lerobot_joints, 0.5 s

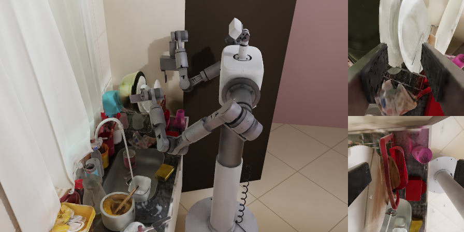R joints 151 -104 -55 -109 -70 140 19, 401 -430 342, -1 0 -100, -100 2 1, 94. L joints -130 -104 151 -82 -34 55 -2, 551 -179 345, 24 -79 -56, -94 -34 7, 34. Camera 116 1552 1426, 12 -82 -56, -99 -14 0
{"right_j1.pos": 150.9, "right_j2.pos": -104.0, "right_j3.pos": -54.9, "right_j4.pos": -109.3, "right_j5.pos": -69.9, "right_j6.pos": 140.3, "right_j7.pos": 19.5, "right_grip.pos": 100, "left_j1.pos": -130.1, "left_j2.pos": -104.1, "left_j3.pos": 151.0, "left_j4.pos": -81.6, "left_j5.pos": -33.5, "left_j6.pos": 55.3, "left_j7.pos": -1.7, "left_grip.pos": 37}

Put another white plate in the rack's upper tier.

{"right_j1.pos": 150.9, "right_j2.pos": -104.0, "right_j3.pos": -54.9, "right_j4.pos": -109.3, "right_j5.pos": -69.9, "right_j6.pos": 140.3, "right_j7.pos": 19.5, "right_grip.pos": 100, "left_j1.pos": -127.1, "left_j2.pos": -96.9, "left_j3.pos": 147.0, "left_j4.pos": -96.3, "left_j5.pos": -35.7, "left_j6.pos": 61.7, "left_j7.pos": -3.5, "left_grip.pos": 45}
